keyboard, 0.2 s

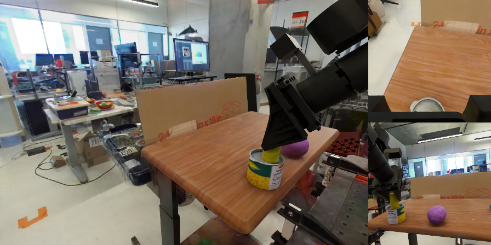R 166 152 315, -62 63 46, 60 0 80, 38. Camera 240, 0 33 94, 100 1 0

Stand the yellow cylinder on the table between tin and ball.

> x38
